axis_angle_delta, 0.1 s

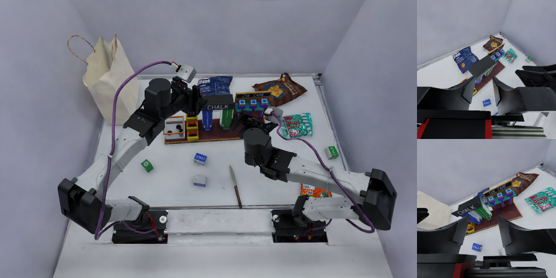R 294 -97 278, 99 -8 -11, -12 -91 -39, 72. L 347 71 333, 73 -64 -25, -62 -77 15, 43. Camera -171 40 954, 49 0 -87, -1 -100 0

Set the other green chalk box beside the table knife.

right position: 0.8 -5.0 -2.6; rotation: -0.26 0.29 -0.92 10.6; gripper: 7.2
left position: 0.0 0.0 0.0
